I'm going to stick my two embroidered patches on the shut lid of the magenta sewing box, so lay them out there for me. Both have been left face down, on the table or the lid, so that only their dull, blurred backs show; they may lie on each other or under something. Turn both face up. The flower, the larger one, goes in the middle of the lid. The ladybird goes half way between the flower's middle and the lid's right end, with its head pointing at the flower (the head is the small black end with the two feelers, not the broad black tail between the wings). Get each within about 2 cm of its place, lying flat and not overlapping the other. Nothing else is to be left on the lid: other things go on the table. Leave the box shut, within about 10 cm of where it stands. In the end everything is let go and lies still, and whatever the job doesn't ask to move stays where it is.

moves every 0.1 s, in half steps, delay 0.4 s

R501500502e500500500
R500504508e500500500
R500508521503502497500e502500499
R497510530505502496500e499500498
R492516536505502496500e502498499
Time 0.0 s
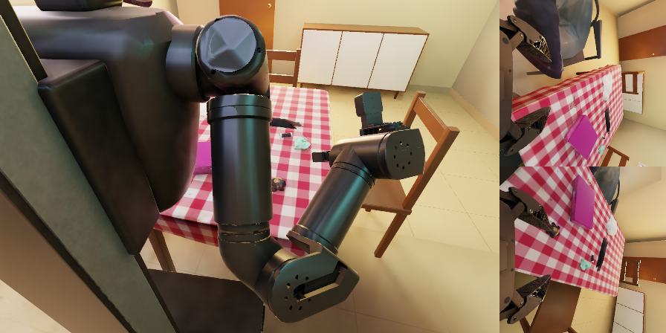C539 R558608400481560578597501523092e507587298 L343609433546557568585496447092e358589321

R493518544505504496500e504498499
R488520550508504498500e506498498
R485522555508506498500e504498499
R484526555508508498500e504498499
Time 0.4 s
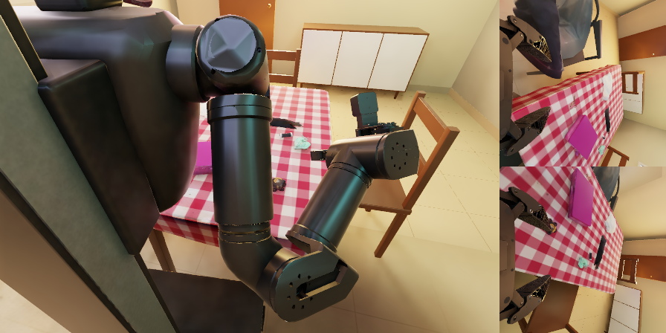C539 R558609405484558580598497521092e507587298 L343609433546557568585496447092e358589321

R477524560510508497500e506498498
R472526557508508500500e505498496
R468526554508510500500e506498498
R468528552509514501500e503496497
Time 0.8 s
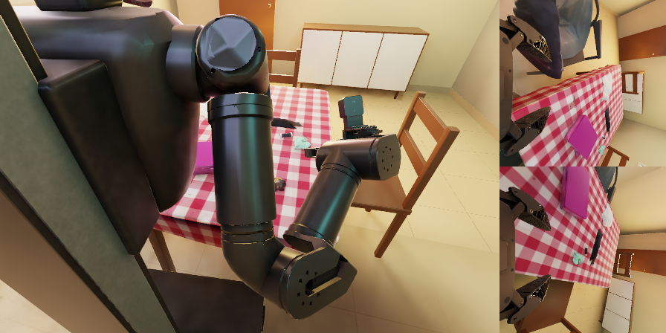C539 R557613416491554584599493515092e508587298 L343609433546557568585496447092e358589321

R462532547508514504500e503496497
R458534540508516504500e503496497
R458534532506518505500e501496496
R455540522502518508500e503496495
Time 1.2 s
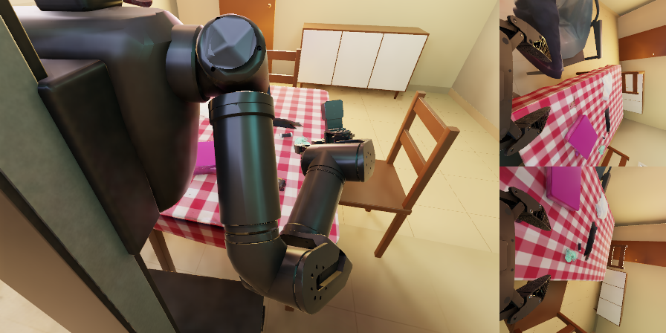C539 R553617429502546589599490503092e508587298 L343609433546557568585496447092e358589321

R455540516502518508500e503496495
R454546506500520508500e502496493
R455548495497522509500e502494493
R454550485495520510500e502494493
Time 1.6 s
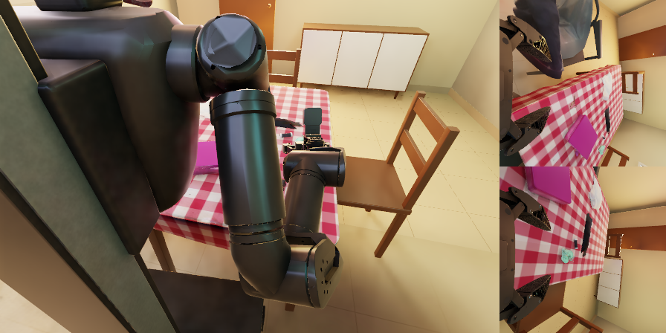C539 R547623436514542590599493488092e509586297 L343609433546557568585496447092e358589321

R456548478494520508500e500494494
R458550471490520509500e500496494
R457548469490518509500e501496496
R460542466490516507500e501496496
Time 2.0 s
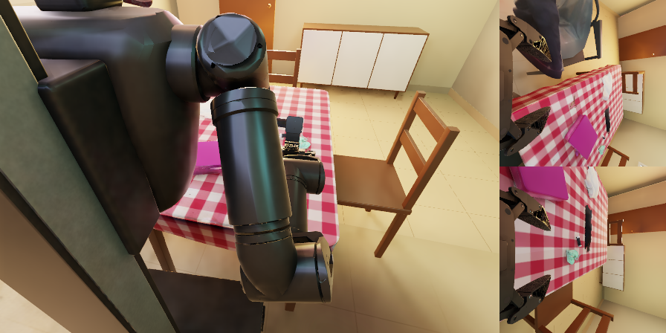C539 R540631436527543586596498471092e509585296 L343609433546557568585496447092e358589321

R463542461489514505500e500494494
R468536464491514505500e503496495
R470534465489512505500e501496496
R474526470491508505500e501496496
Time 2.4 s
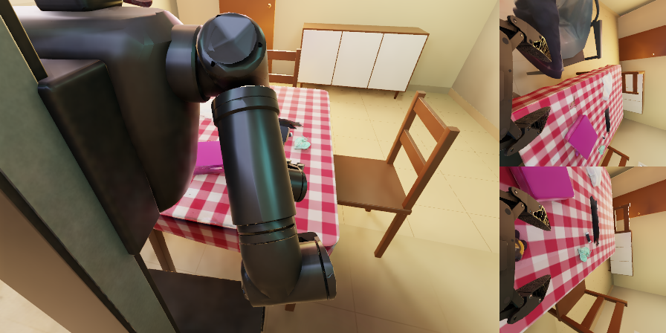C539 R533641429538550578590501456092e509584295 L343609433546557568585496447092e358589321

R481518479495506504500e501496496
R488510487e501498497
R494508494e502498499
R497504497
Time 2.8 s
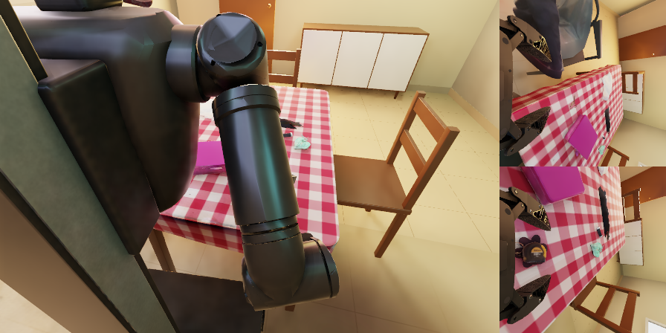C539 R528647423543556571585500448092e509584294 L343609433546557568585496447092e358589321

R497504499
R497502499
hold
hold
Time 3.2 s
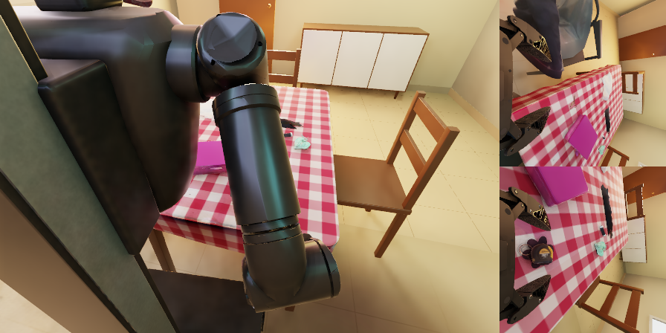C539 R527648421544557570584500446092e509583294 L343609433546557568585496447092e358589321

hold
R500506494498500501475
R499510490500502500475
R500520492499502498480
R496530495498500501492e522502510
R498530501e527504513
R501516502
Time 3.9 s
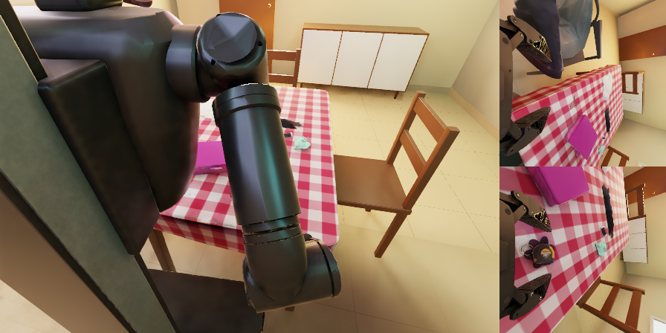C539 R527648421544557570584500446082e509583294 L343609433546557568585496447092e358589321

R498508501
R501506502
R501506502500500500460e514500506
R501502502500500500460e517500507
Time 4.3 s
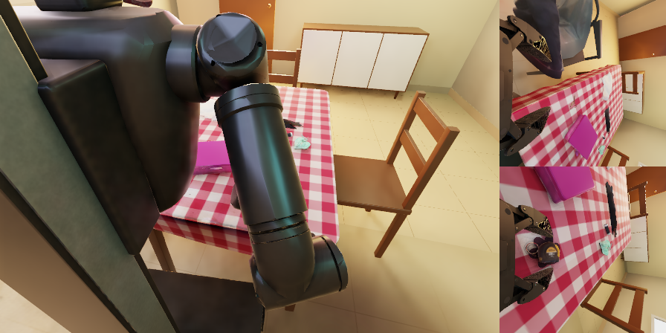C539 R527654419544558569584500446068e512583295 L343609433546557568585496447092e358589321

R499500504501498497460
R499500503502500499460
R500500500500500500460
R500500500500500500460
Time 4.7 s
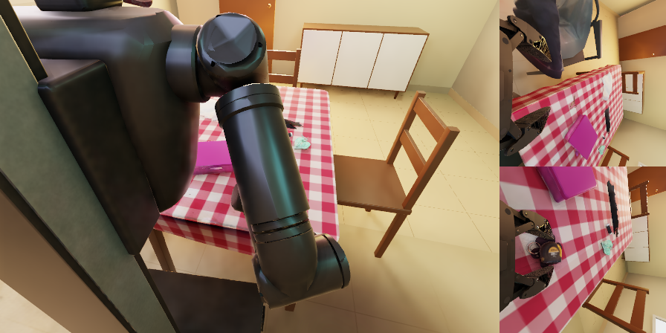C539 R527655419544558569584500446053e513583295 L343609433546557568585496447092e358589321

hold
R501498502
R501496502
R500494500
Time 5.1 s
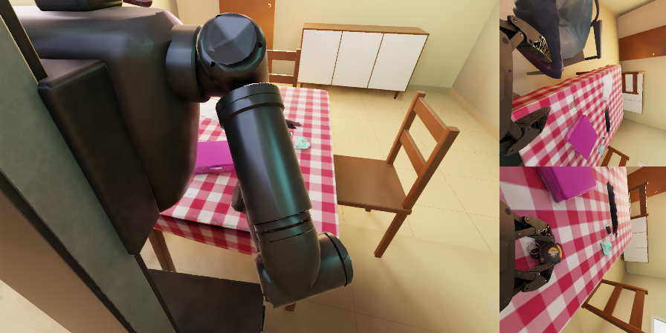C539 R526655420544557569584500446046e514583295 L343609433546557568585496447092e358589321

R500482500
R502472499
R505466503e518490497
R503468501e518490497
R503466501
R503468501
R503466501
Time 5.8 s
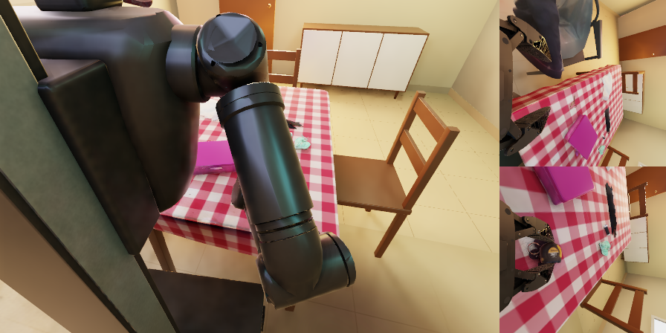C539 R526651420544557569584500446046e515582295 L343609433546557568585496447092e358589321

R503478501
R503490501
hold
hold
